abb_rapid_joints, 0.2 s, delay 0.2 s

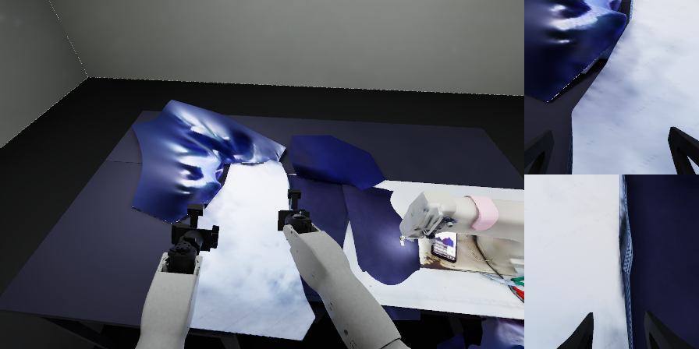R joints -16 -2 27 72 -32 -36 -30, 692 -29 89, 70 3 -72, 0 -100 -3, 40. L joints -5 8 -1 -99 0 39 0, 607 272 151, 81 5 -58, -3 -99 -13, 89. Torso joints -170. Base. Camera 157 61 865, 69 1 -72, 1 -100 -1
T_ROB_R: MoveAbsJ [-16.4,-2.4,26.7,71.9,-32.3,-36.3,-30.4], vmax, fine, tool0;
T_ROB_R: g_MoveTo 39.9;
T_ROB_L: MoveAbsJ [-5.0,8.2,-0.9,-98.5,0.3,39.2,0.1], vmax, fine, tool0;
T_ROB_L: g_MoveTo 89.4;
Set_torso [-170.0];
Set_base [0.0,0.0,0.0];

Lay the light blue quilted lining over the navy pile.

T_ROB_R: MoveAbsJ [-18.5,-1.6,27.4,70.2,-31.5,-36.5,-30.4], vmax, fine, tool0;
T_ROB_R: g_MoveTo 40.0;
T_ROB_L: g_MoveTo 89.2;
